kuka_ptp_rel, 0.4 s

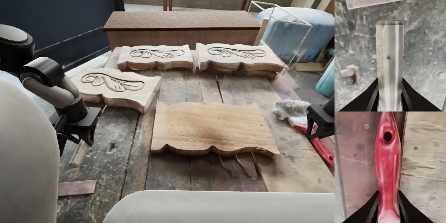R joints -47 90 -44 -112 -63 -78 -29, 348 -365 20, -6 0 -100, -8 100 1, 23. L joints -63 89 -63 -121 -31 -69 -61, 302 272 37, -13 0 -99, 5 100 0, 24. Torso joints 479. Base. Camera 63 57 407, 69 1 -72, 2 -100 1

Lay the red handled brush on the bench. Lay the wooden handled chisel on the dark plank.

R: GRIP(0.0)
L: PTP_REL {A1 1.41, A2 0.00, A3 0.00, A4 -0.35, A5 -2.86, A6 1.17, A7 1.93}
L: GRIP(0.0)
